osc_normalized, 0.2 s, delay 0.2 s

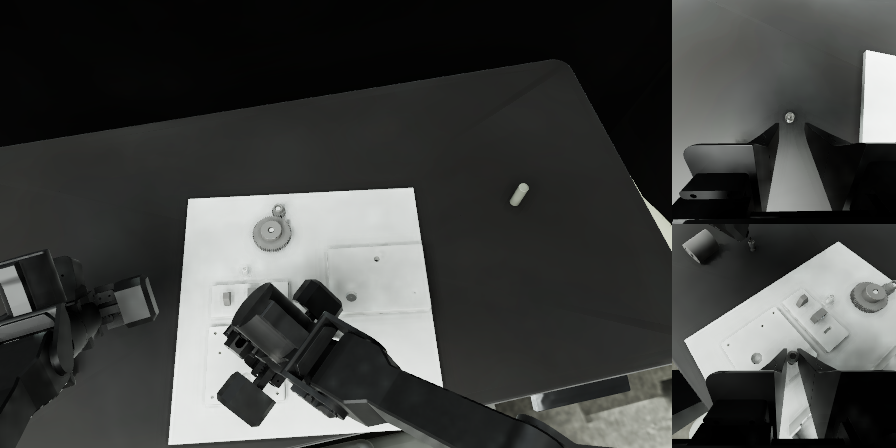R 342 66 58, 43 39 -82, 67 -74 0, 9. L 452 295 49, 57 6 -82, 10 -100 0, 30. Camera 154 7 758, 44 -10 -89, -21 -98 0

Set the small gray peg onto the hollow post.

[0.000, -0.002, 0.002, 0.000, 0.000, 0.000, 0.95, 0.000, 0.000, 0.000, 0.000, 0.000, 0.000, 0.32]
